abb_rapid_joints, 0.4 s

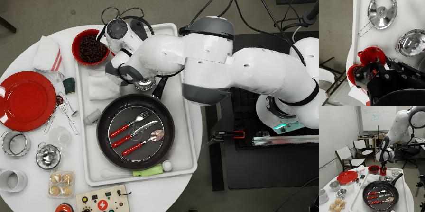R joints -2 55 -23 -106 35 158 -62, 547 -293 78, 2 -11 -99, -24 96 -11, 29. Camera 444 244 1497, -2 -22 -98, -100 8 0
MoveAbsJ [-2.3,54.8,-22.6,-106.1,35.0,158.3,-61.7], vmax, fine, tool0;
g_MoveTo 28.7;

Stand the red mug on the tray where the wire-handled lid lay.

MoveAbsJ [6.0,37.9,-30.1,-121.9,32.4,155.7,-60.9], vmax, fine, tool0;
g_MoveTo 29.0;
